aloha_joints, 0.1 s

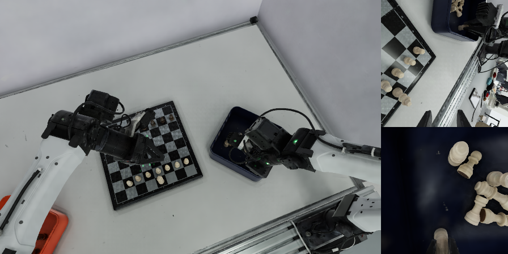R joints 30 86 43 -31 -2 -5, 244 -253 40, 21 16 -96, 58 -82 -1, 11. L joints -37 135 127 -72 48 -6, 318 11 162, -36 -66 -66, -42 -52 74, 25. Camera 127 -12 771, 36 -14 -92, -36 -93 0
[-0.638, 2.355, 2.213, -1.250, 0.844, -0.113, 0.27, 0.520, 1.500, 0.743, -0.541, -0.032, -0.087, 0.12]

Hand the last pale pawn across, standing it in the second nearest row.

[-0.638, 2.355, 2.213, -1.250, 0.844, -0.113, 0.28, 0.522, 1.482, 0.737, -0.515, -0.030, -0.086, 0.33]
